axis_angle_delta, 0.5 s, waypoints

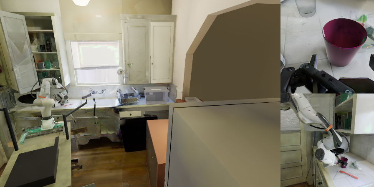R 660 -150 57, 81 27 -52, 31 -95 -1, 90. Camera -2258 -447 1061, 88 -37 -31, -39 -92 0

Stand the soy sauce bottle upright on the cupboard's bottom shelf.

position: -8.9 11.2 4.7; rotation: 0.01 -0.17 0.98 11.4; gripper: 9.0
